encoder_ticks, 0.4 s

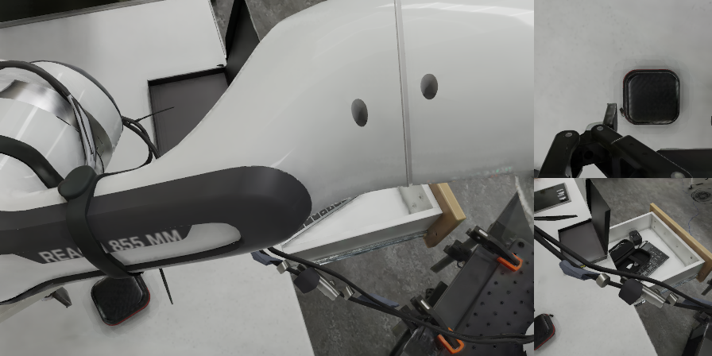R joints 26 43 12 -65 1 99 47, 571 425 99, -22 4 -98, 21 98 -1, 81. Camera 313 380 632, 33 -36 -87, -73 -68 0
2341,2538,2186,1308,2057,3177,2586,81

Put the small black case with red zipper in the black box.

2339,2567,2184,1251,2051,3268,2578,82
